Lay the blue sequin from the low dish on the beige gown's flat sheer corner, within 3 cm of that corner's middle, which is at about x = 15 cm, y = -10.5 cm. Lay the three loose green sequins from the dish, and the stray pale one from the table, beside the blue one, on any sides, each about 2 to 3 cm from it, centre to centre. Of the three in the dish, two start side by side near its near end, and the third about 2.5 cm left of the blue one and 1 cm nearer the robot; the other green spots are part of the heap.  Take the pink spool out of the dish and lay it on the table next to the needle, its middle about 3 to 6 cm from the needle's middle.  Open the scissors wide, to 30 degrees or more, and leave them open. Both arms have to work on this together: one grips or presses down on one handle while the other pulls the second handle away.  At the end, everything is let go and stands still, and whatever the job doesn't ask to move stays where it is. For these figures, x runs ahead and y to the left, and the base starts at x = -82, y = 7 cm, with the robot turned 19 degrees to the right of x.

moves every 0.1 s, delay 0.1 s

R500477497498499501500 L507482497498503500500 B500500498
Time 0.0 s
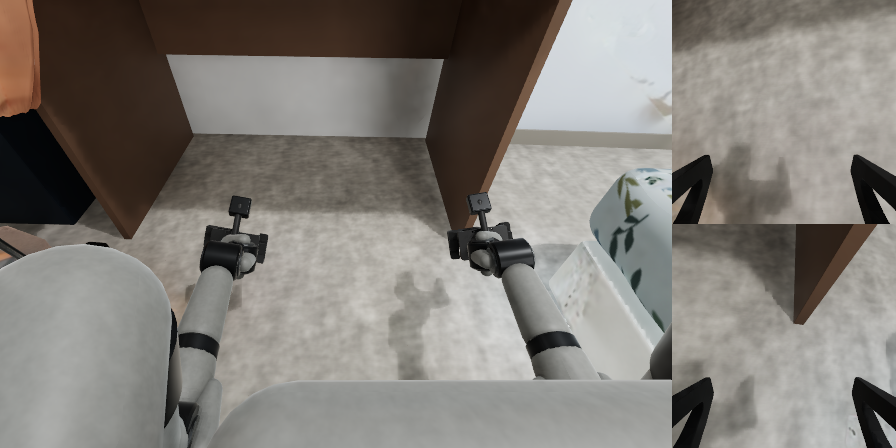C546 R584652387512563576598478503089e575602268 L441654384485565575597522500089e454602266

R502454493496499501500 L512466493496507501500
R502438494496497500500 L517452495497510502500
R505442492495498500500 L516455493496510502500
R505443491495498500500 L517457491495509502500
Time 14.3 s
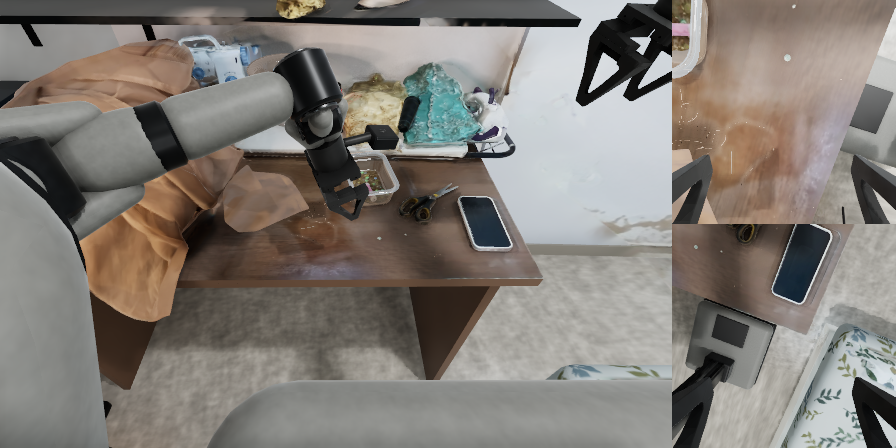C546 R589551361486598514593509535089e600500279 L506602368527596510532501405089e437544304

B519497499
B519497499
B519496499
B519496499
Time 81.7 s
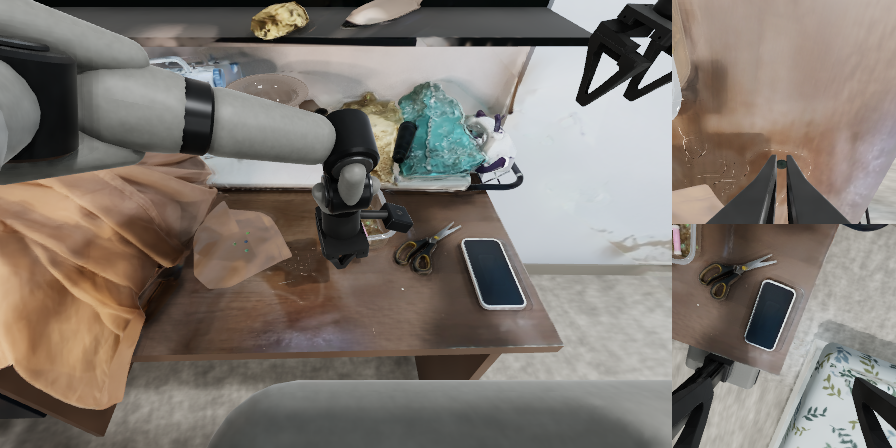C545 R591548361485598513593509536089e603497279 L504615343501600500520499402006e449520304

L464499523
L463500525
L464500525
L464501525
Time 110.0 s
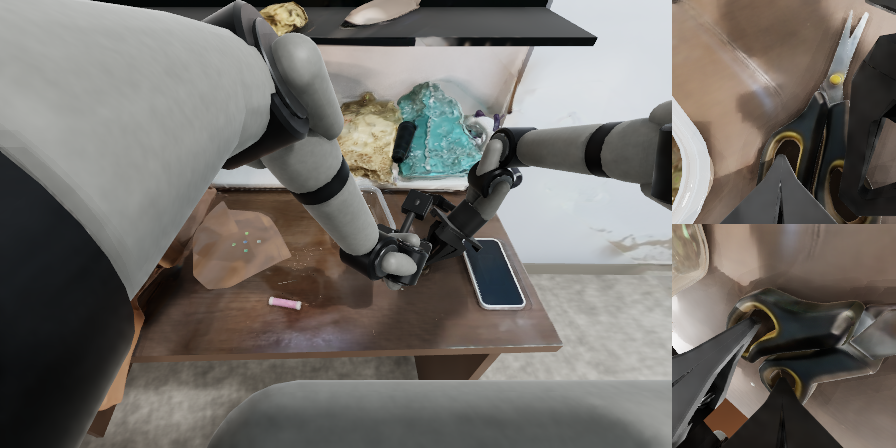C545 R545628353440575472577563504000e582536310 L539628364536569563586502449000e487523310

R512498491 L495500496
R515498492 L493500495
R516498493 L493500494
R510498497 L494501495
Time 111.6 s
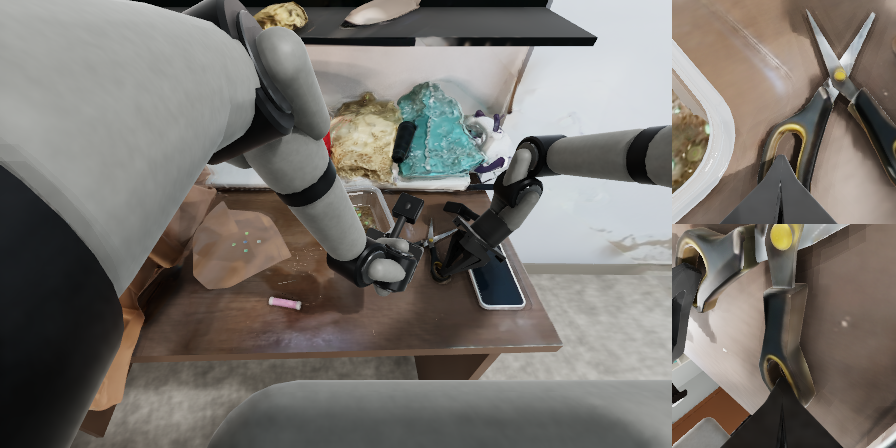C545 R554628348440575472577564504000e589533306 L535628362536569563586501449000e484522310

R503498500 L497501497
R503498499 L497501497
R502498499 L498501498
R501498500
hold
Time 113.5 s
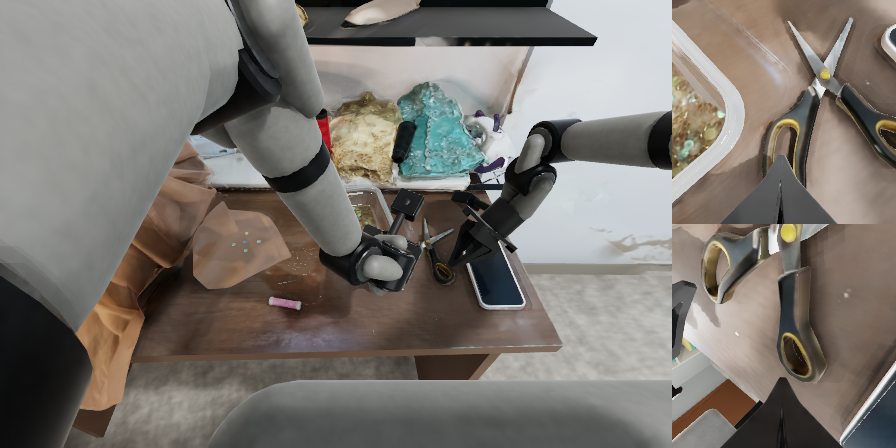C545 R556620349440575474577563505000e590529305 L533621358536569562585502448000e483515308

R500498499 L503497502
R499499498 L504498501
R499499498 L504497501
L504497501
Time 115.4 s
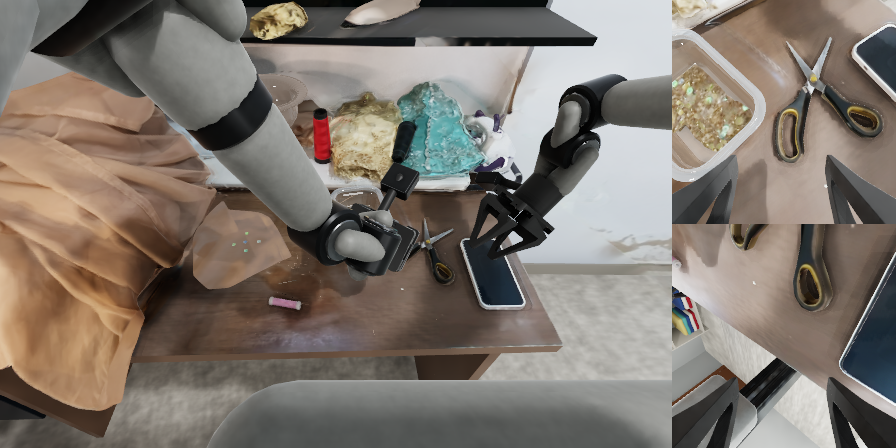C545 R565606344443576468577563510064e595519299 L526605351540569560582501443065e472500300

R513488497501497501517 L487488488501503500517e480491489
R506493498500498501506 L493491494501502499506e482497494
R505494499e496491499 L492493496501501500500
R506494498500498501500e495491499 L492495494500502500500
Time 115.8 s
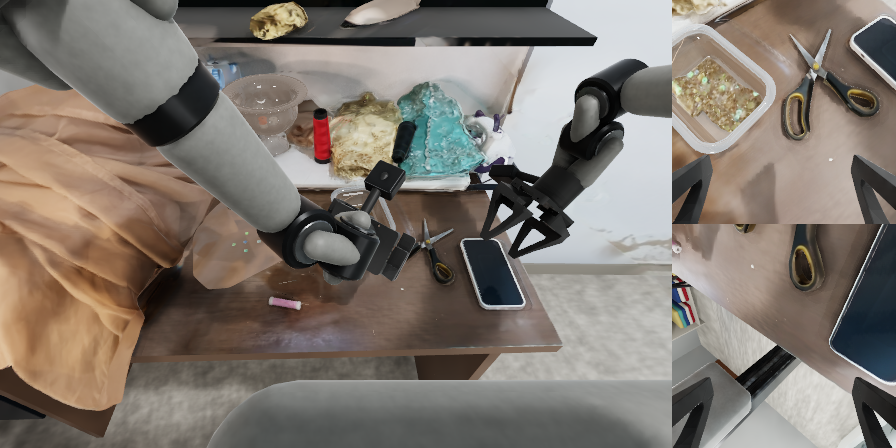C545 R570603342443575466577563511089e597516297 L521601347542569560581502441090e465496295

R506493501 L494496490
R503492503 L493495494
R504494501501498500500 L494495494501502501500
R505495499 L495496493500503500500e489498494
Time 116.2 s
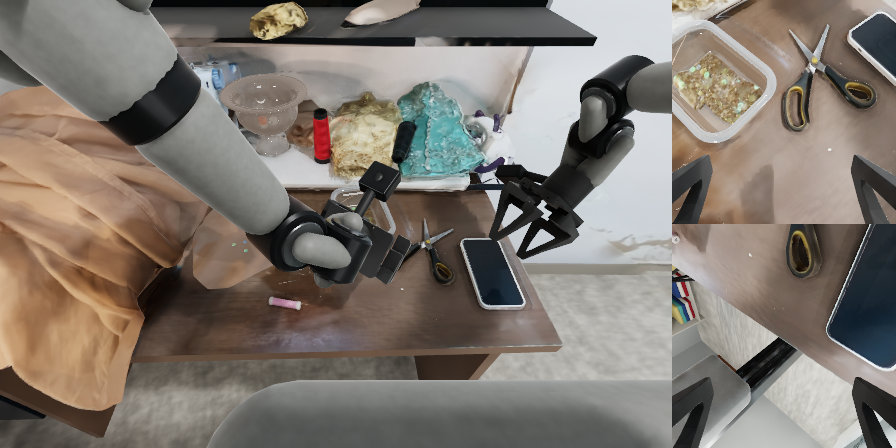C545 R573601342444575465577563513089e596514296 L519600345542569558580502440090e462495293

R505495499 L494496493e487498494
R504496500 L495497496
R502497500 L500498496
R500498501 L502499497
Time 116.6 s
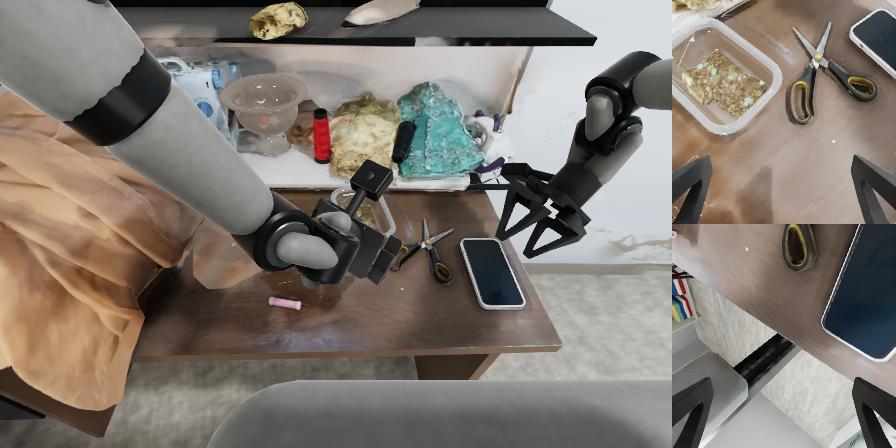C545 R574600341445576465577563514089e596513296 L516599344542569558580502440090e460494292

R500498501 L502500496
L502500497
L502499497
L501499498
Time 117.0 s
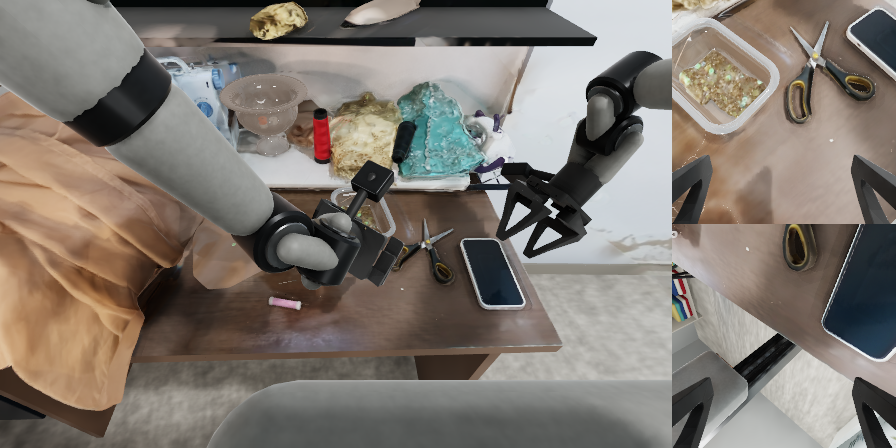C545 R574600341444575465577563514089e596513296 L517599343543569558579502439090e460494292

hold
hold
hold
hold
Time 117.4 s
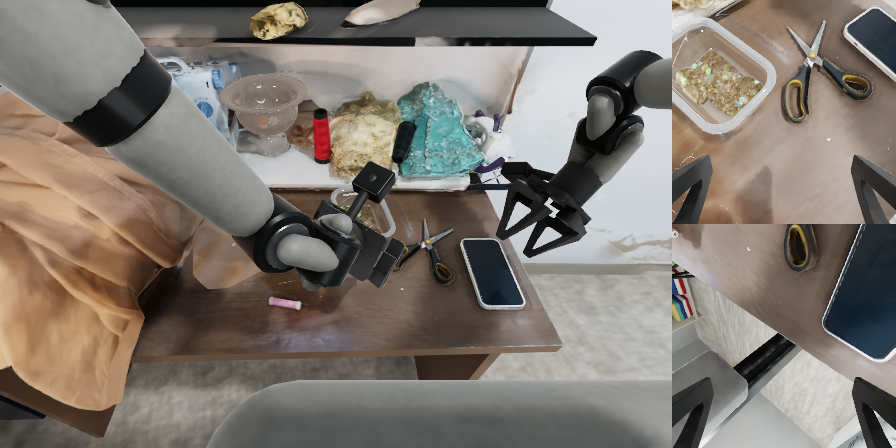C545 R574600341444575465576563514089e596513296 L517599343543569558579502438090e460494292

hold
hold
hold
hold
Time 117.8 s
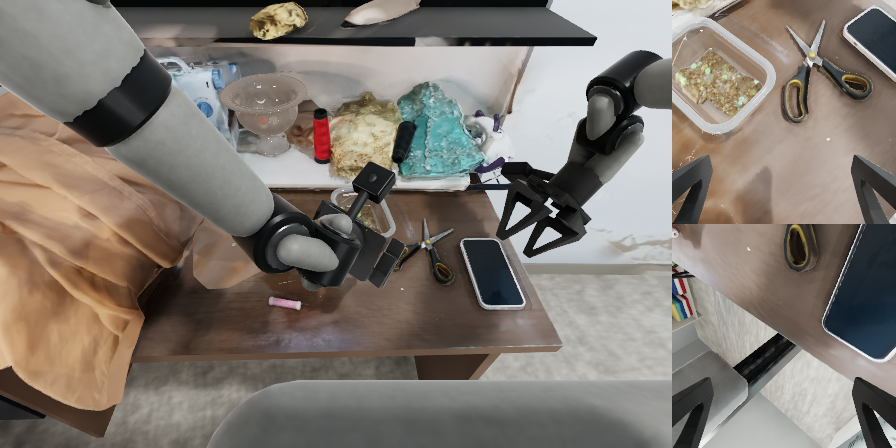C545 R574600341444575465576563514089e596513296 L517599343544569557579502438090e460494292

hold
hold
hold
hold
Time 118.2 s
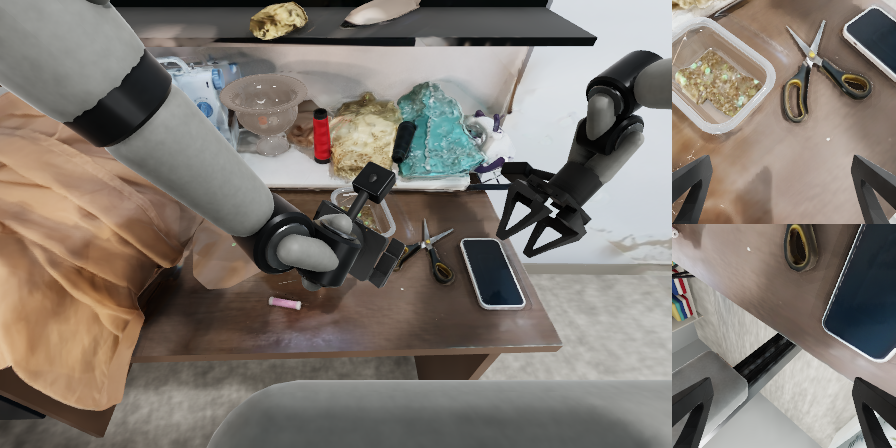C545 R574600341444575465576563514089e596513296 L517599343544569557579502438090e460494292

hold
hold
hold
hold
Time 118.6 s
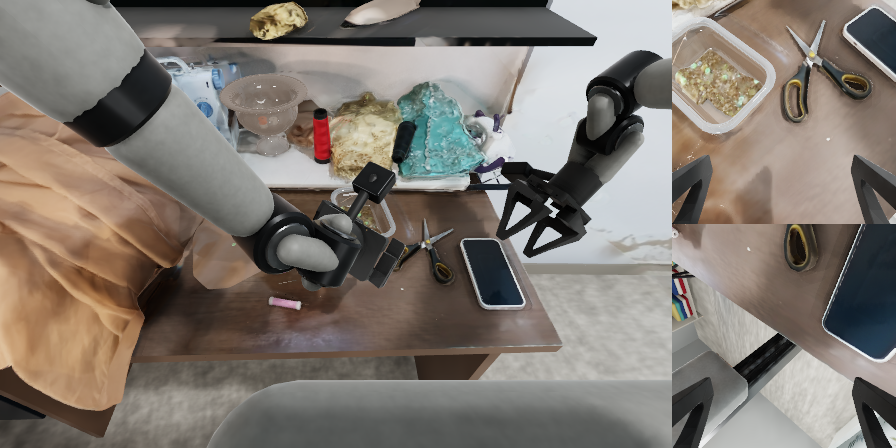C545 R574600341444575465576563514089e596513296 L517599343544569557579502438090e460494292

done
